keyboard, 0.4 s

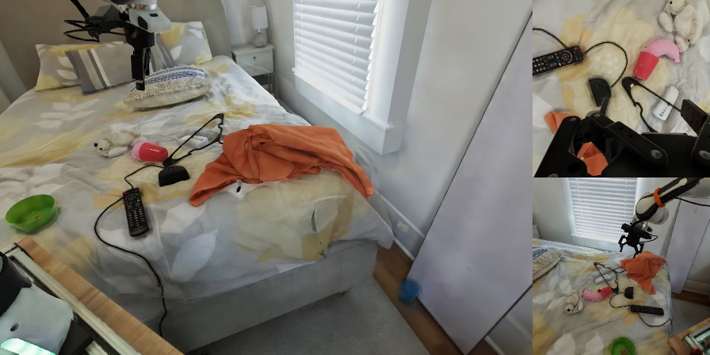R -379 218 816, -31 94 14, -13 -19 97, 89. Camera 518, -5 58 81, 100 8 0

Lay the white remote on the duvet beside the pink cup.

> d40 f96 w74 e19 j6
